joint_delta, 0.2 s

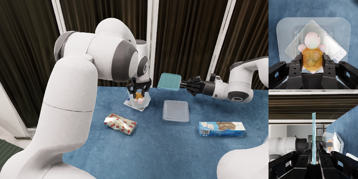R joints -40 56 31 -98 70 107 -100, 661 -169 130, 25 97 0, 0 0 -100, 7. L joints -19 39 4 -101 -3 139 106, 639 71 58, 0 0 -100, -27 96 0, 34. Camera -201 48 824, 76 4 -65, 5 -100 -1

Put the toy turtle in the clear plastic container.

R500500500500500500500493 L499497501497501499499466
